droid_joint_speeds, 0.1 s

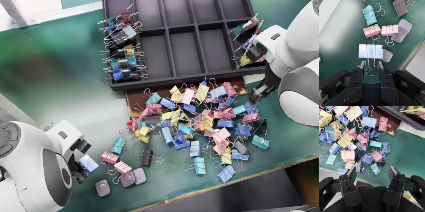R joints 27 -28 -20 -152 -11 125 -50, 380 -262 255, 0 0 -100, 34 -94 0, 60. L joints 7 -18 -10 -164 -18 144 21, 346 271 144, -2 -13 -99, -82 -57 9, 22. Camera 158 89 936, 36 -10 -93, -27 -96 0

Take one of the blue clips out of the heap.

[0.00, 0.00, 0.00, 0.00, 0.00, 0.00, 0.00, 0.29, 0.02, 0.00, 0.03, 0.01, 0.06, -0.01, 0.13, 1.00]
